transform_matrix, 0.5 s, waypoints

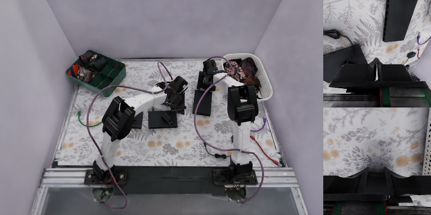R 512 -216 20, 54 -2 -84, -14 -99 -7, 52. L 319 -75 72, 23 -41 -88, -12 -91 39, 0. Camera -188 19 950, 52 2 -85, 0 -100 -2
right matrix: 0.831 -0.141 0.538 0.512 -0.157 -0.988 -0.017 -0.216 0.534 -0.070 -0.843 0.020; gripper: 0.052
left matrix: 0.965 -0.121 0.234 0.319 -0.017 -0.914 -0.406 -0.075 0.263 0.388 -0.883 0.072; gripper: 0.000

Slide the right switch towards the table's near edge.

right matrix: 0.864 -0.254 0.435 0.414 -0.253 -0.965 -0.061 -0.203 0.436 -0.057 -0.898 0.005
left matrix: 0.965 -0.122 0.233 0.319 -0.017 -0.913 -0.407 -0.075 0.262 0.389 -0.883 0.072
